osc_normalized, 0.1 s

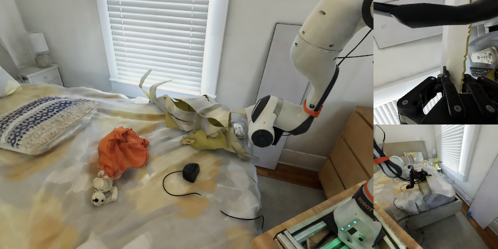R 539 -24 222, 71 -65 -28, -5 36 -93, 19. Camera -68 646 712, 75 -35 -56, -40 -91 4

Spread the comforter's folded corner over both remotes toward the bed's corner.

[0.018, -0.052, -0.014, 0.000, 0.000, 0.000, 1.00]
